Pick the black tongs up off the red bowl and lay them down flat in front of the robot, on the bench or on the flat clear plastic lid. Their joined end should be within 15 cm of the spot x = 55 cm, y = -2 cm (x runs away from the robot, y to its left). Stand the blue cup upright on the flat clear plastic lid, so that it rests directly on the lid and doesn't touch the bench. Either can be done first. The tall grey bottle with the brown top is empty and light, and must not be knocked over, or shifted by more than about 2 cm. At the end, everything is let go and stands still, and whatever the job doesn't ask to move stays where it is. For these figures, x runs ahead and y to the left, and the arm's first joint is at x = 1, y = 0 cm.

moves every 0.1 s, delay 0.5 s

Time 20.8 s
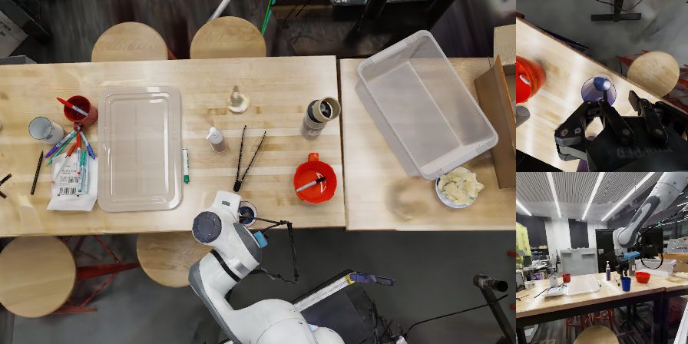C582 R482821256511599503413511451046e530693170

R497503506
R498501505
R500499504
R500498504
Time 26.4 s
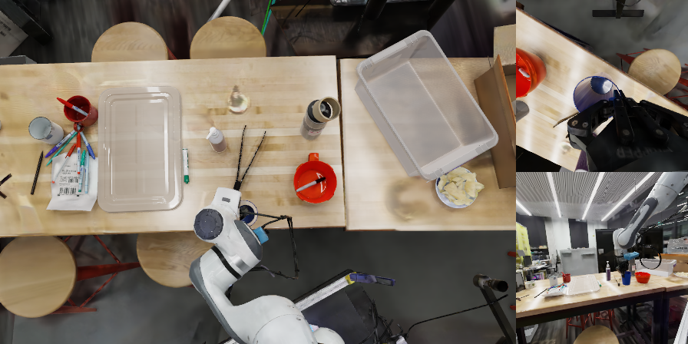C582 R482822259510599505415511449004e529693171

hold
hold
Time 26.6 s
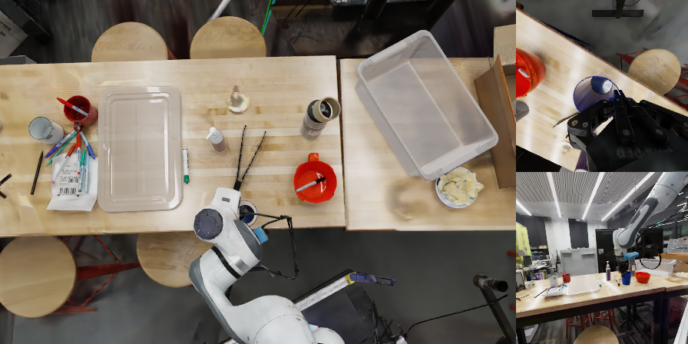C582 R482822259510599505414511449004e529693171

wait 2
R489501505
R477500511
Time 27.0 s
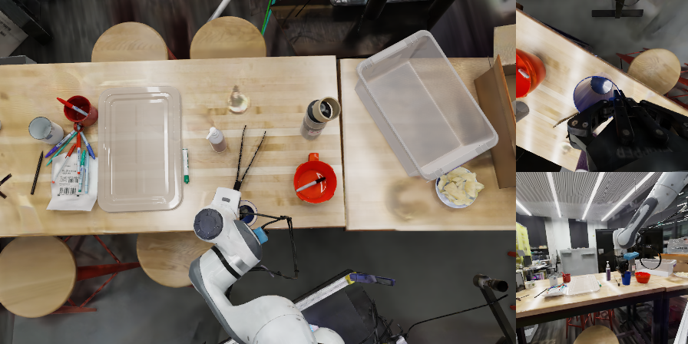C582 R482822259510599505414511450004e529693171

R465500517
R457501522
R453503524
R453504526
R453504527
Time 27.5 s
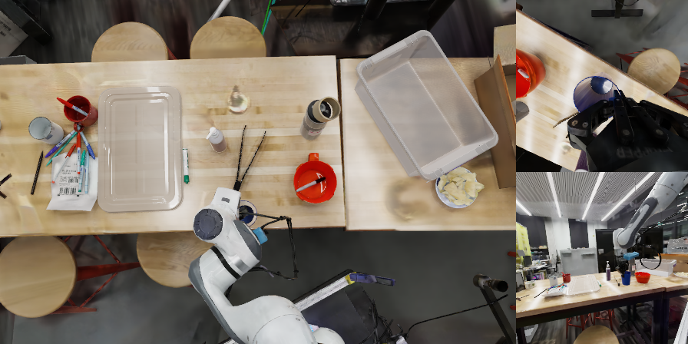C582 R481821259509599505414511450004e528693172

R454504527
R454503527
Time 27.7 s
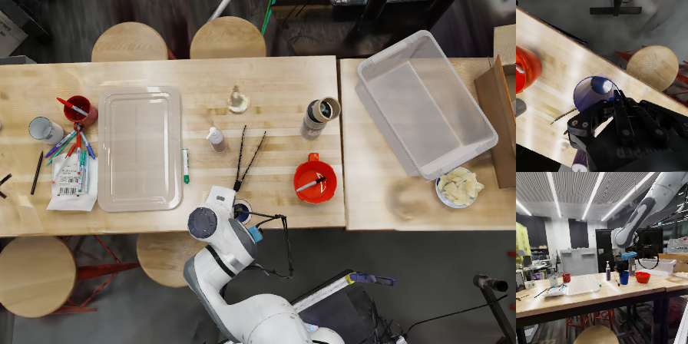C582 R476820261509599506414510450004e526693173

R454503527
R454503527
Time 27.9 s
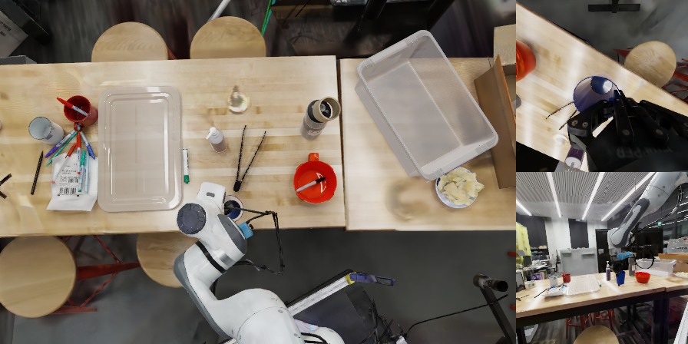C582 R469820264508599506414510450004e522694176

R454503527
R454503527
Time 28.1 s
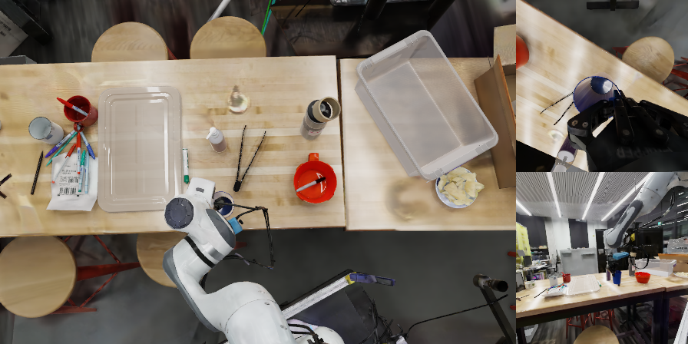C582 R463820267508599506414510450004e518695180

R454503527
R454503527
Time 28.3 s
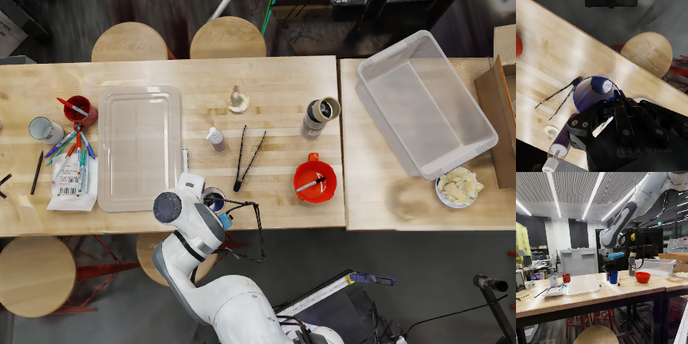C582 R456820270508599506414510450004e513696183

R454503527
R454503528
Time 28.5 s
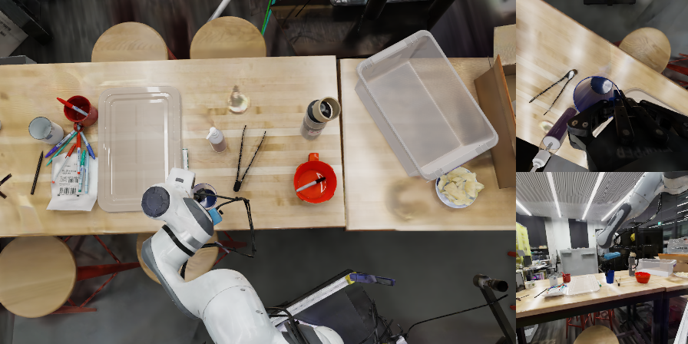C582 R450820273509599505414510450004e509698187

R454503528
R454503528
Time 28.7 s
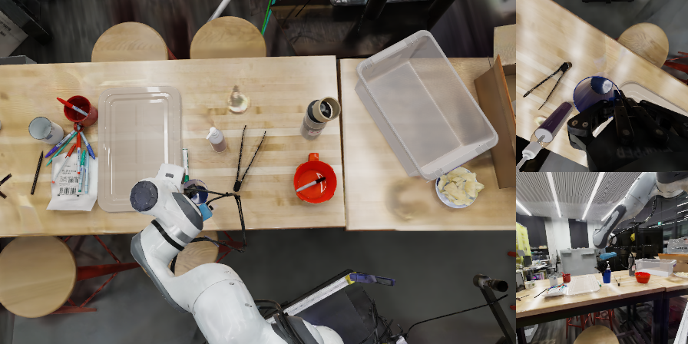C582 R445820275509599505414510450004e506699189

R454503528
R453503529
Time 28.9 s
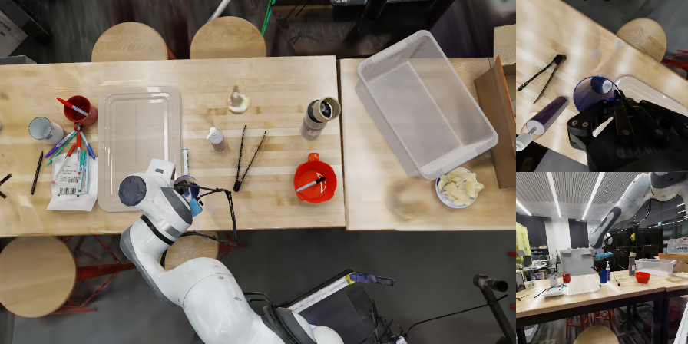C582 R439819278509600505414510450004e502701192

R453504529
R453504529
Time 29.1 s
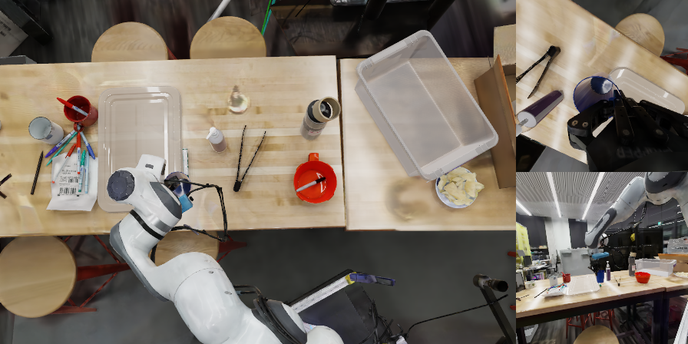C582 R431819281509600505414510450004e497705195

R452505529
R452507530
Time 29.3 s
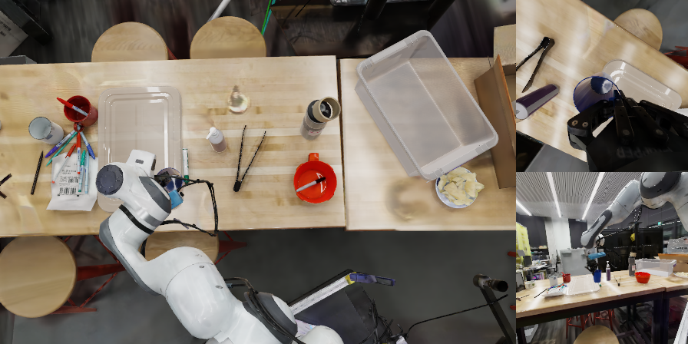C582 R424819284509600505414510450004e493708198

R453509529
R465509524
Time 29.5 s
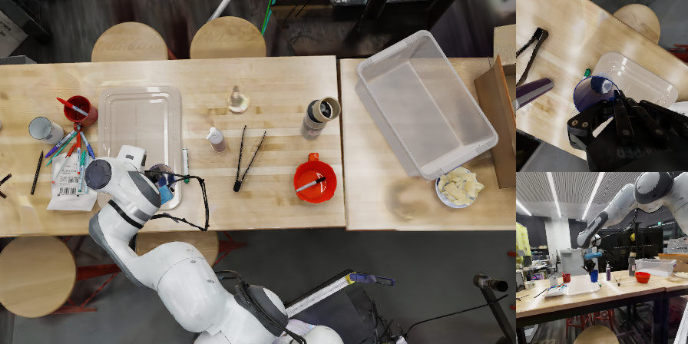C582 R418818287509600505414510450004e489712201

R471517521
R477521518
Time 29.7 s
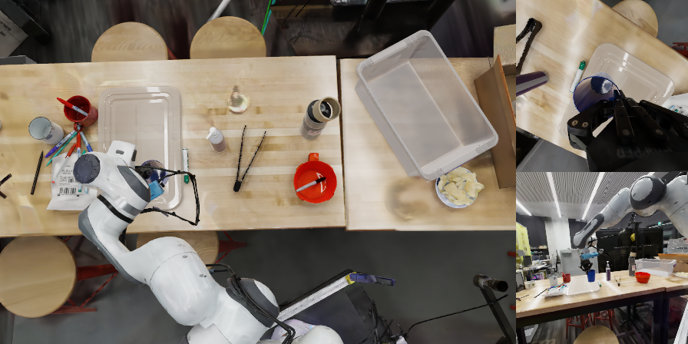C582 R412818290509600504414510450004e485716204

R481522516
R486522513
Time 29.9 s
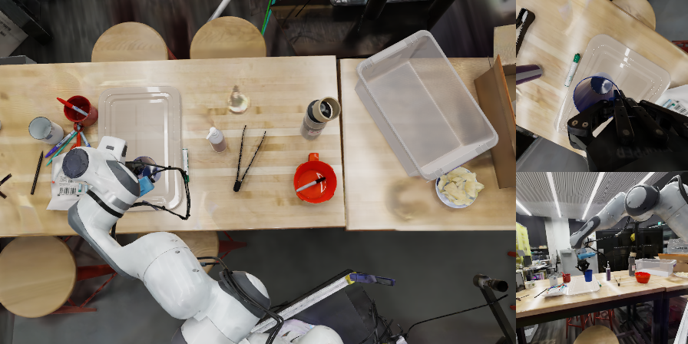C582 R407818292509600504414510450004e482720206

R491520510
R495517508
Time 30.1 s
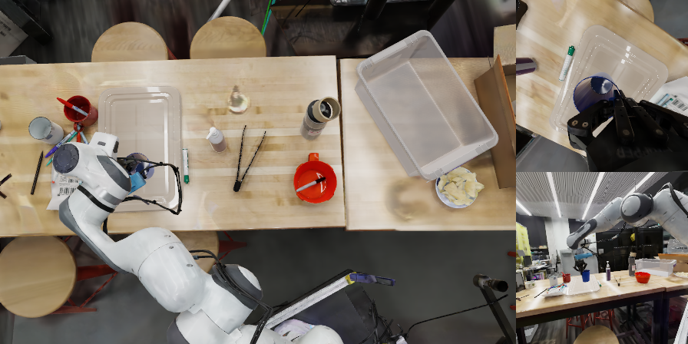C582 R401819295509600504414510450004e478727210

R497514506
R498511506
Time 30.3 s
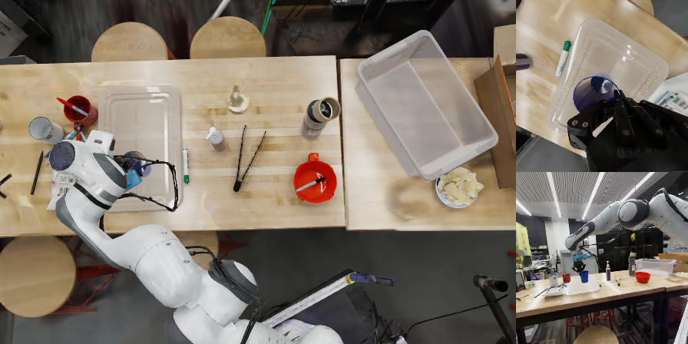C582 R398822297509600504414510450004e476731211

R498511506
R497512506
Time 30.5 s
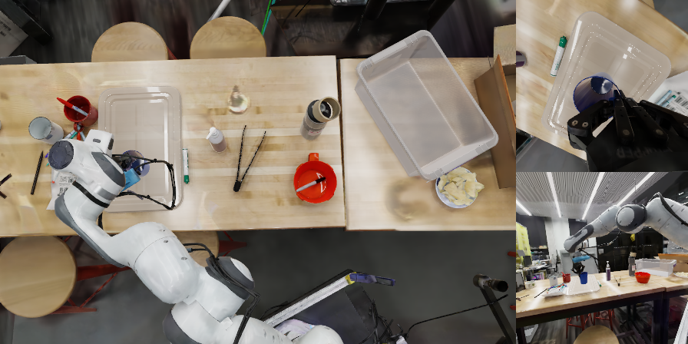C582 R396825298509599504414510450004e474735213

R497513506
R497511507
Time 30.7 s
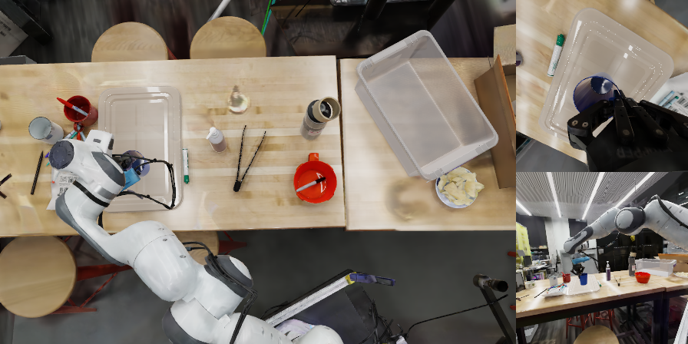C582 R396827298510599504414510450004e473736213

R496509507503500501496
R496506508503500501496
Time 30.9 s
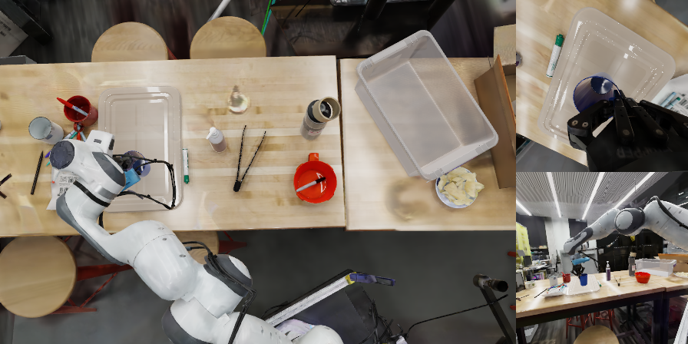C582 R396828298510599503414510450004e473737213

R496505507503500501496
R497504507
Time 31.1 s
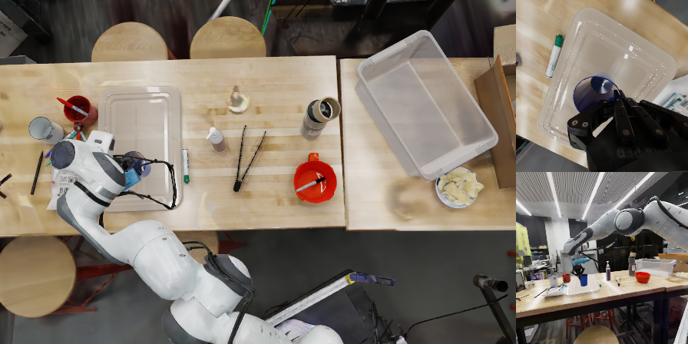C582 R396830298510599503414510450004e473738214

R497504507
R498504506
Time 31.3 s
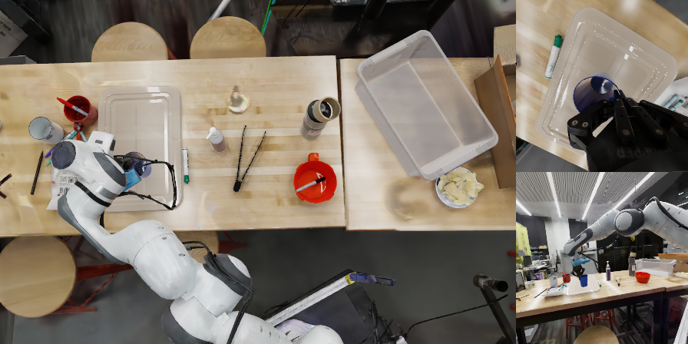C582 R396831298511599503414511450004e473738214

R499503505
R500502504
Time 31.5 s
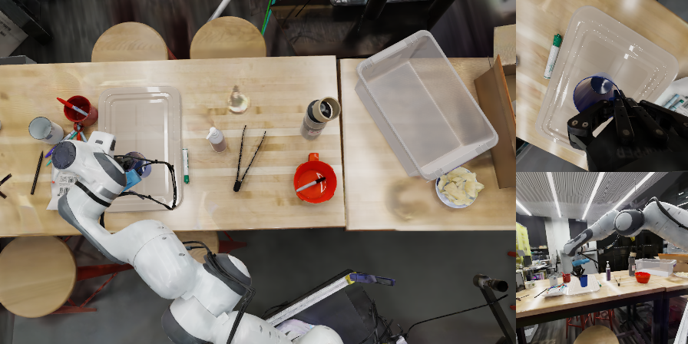C582 R396831298511599503414511450004e473738214

R501502503
R501502503
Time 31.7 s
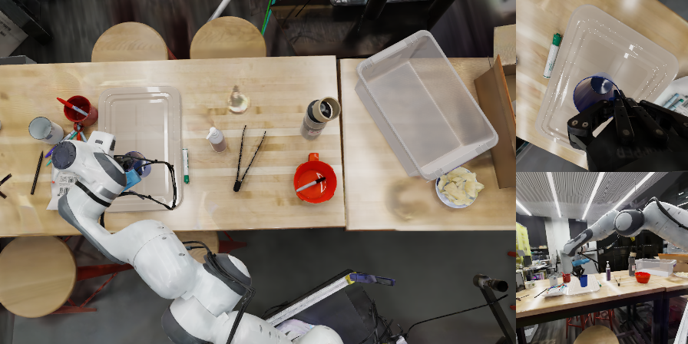C582 R395831298510599503414510450004e473738214

R501502502
R501502502
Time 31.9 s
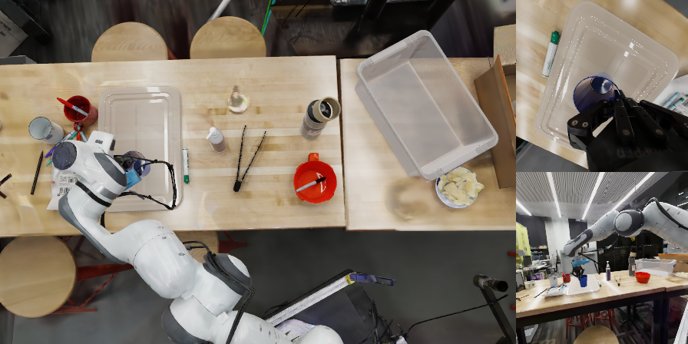C582 R395832299509599504414510450004e473739214

R501502501
R501502501
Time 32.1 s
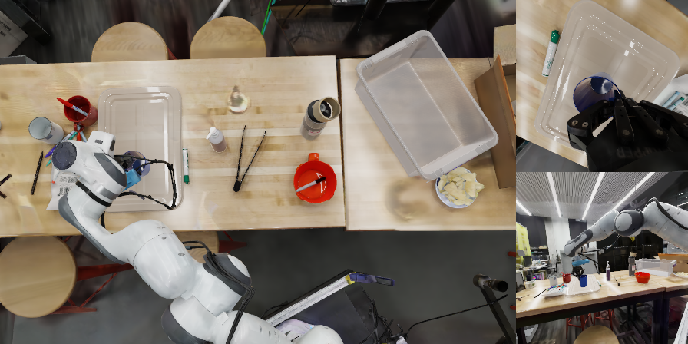C582 R395832299509599505414510450004e472739214

R501502501
R501502501
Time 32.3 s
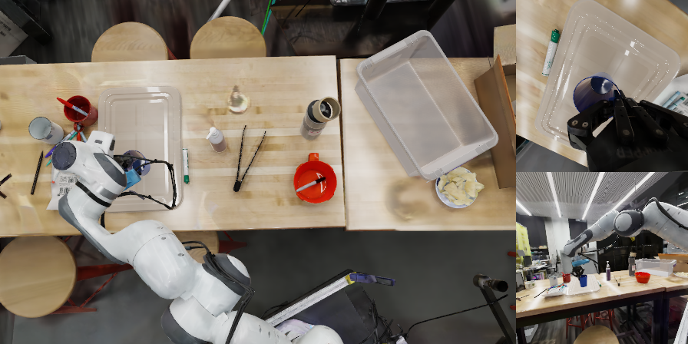C582 R395832299509599505414511450004e472739214

R501502501
R501502500
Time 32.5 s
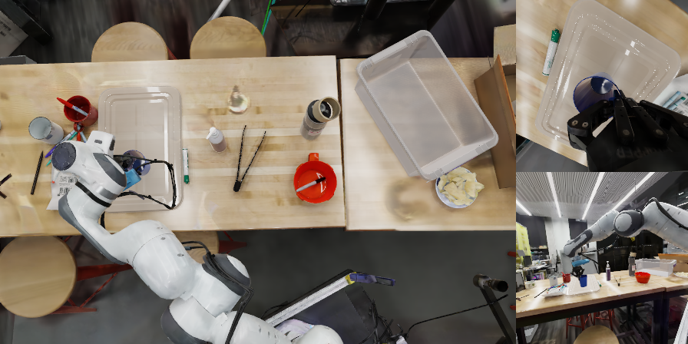C582 R395832299510599505414511450004e472739214

R501502500
R501502500
R501502500
R501502500500500500536
R501502500500500500536
R501502500500500500535
R500497499500500500525
R499491498500500500516
R498488498500500500506
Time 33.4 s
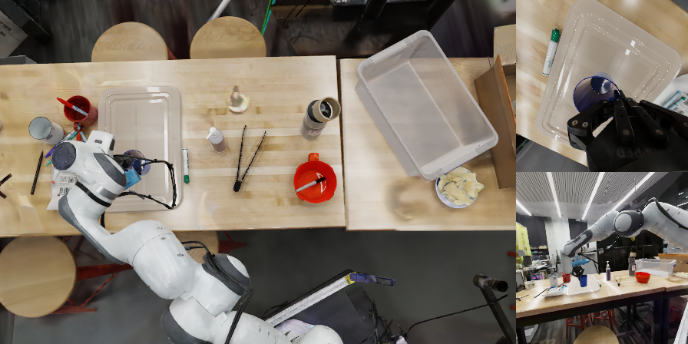C582 R395832300510599505414511450005e472739214

R499489497
R501492496
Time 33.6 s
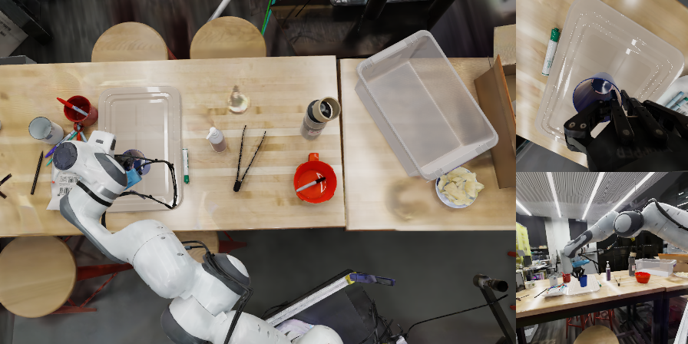C582 R395833300510599506414511450015e472739214

R502495495
R503497495
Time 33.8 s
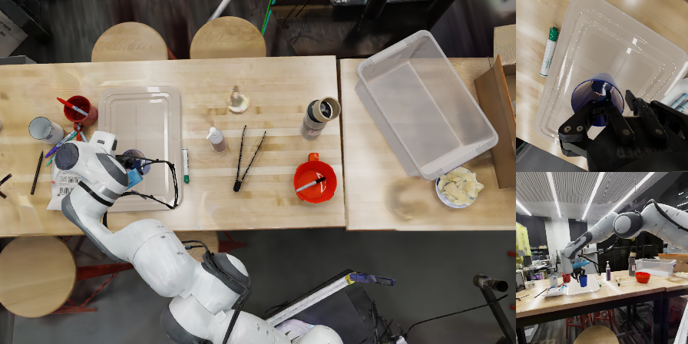C582 R395835300510599506414512450037e472740214

R503499495
R502500497
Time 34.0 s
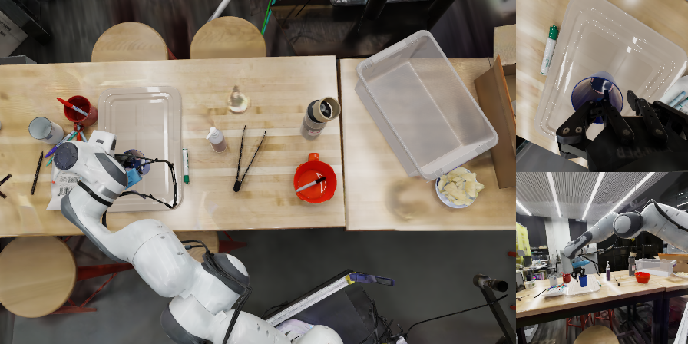C582 R395834301509599506414511450040e472740214

R502501498
R500490498
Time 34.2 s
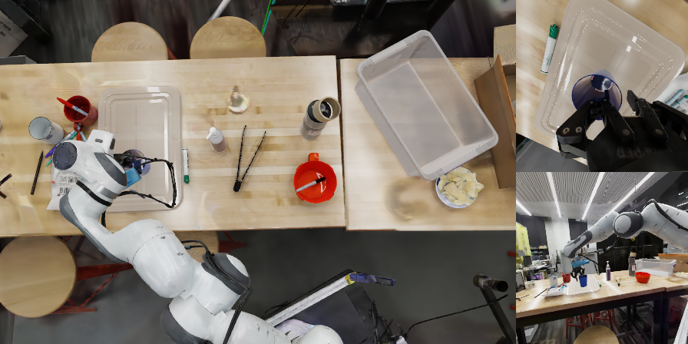C582 R394833301509599506414511450040e472740214

R499479498
R497461497
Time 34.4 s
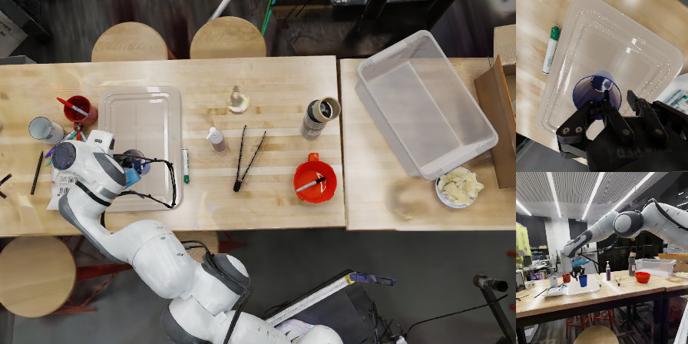C582 R394832300510599506414511450040e472740214

R495446497
R493437498
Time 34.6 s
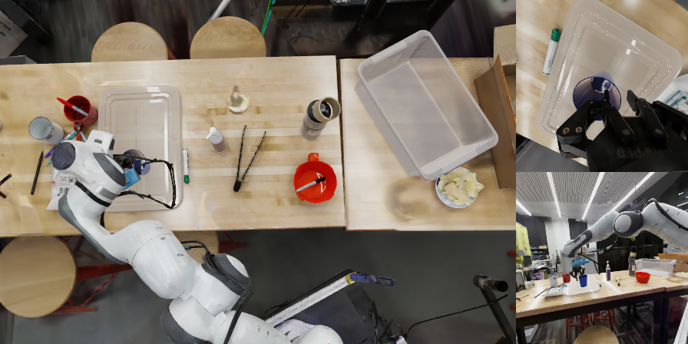C582 R395832300510599506414511450040e472740214

R492435498
R493456500
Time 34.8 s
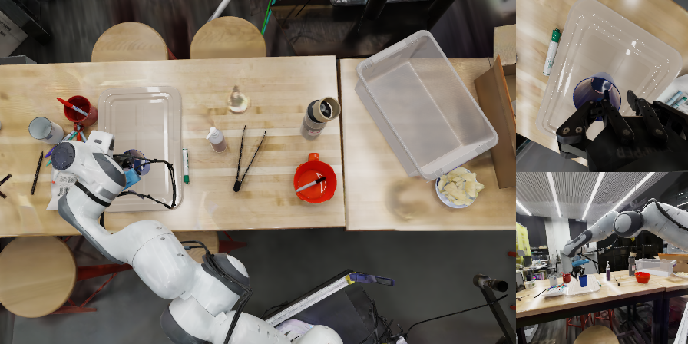C582 R395831300510599505414512450040e472739214

R494478501
R495496503
